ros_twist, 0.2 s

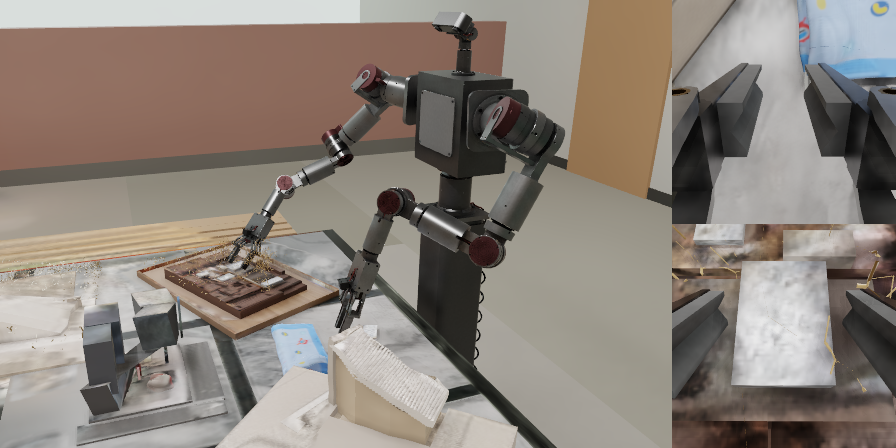R 588 -387 58, 62 31 -72, 45 -89 1, 65. L 448 318 155, 34 -4 -94, -11 -99 0, 24. Camera 934 1616 943, -32 -88 -34, -94 34 0

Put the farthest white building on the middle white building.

right_twist: {linear: {x: 0.004, y: 0.000, z: 0.004}, angular: {x: 0.00, y: 0.00, z: 0.00}}
right_gripper: {position: 0.063}
left_twist: {linear: {x: 0.000, y: 0.000, z: 0.000}, angular: {x: 0.00, y: 0.00, z: 0.00}}
left_gripper: {position: 0.026}
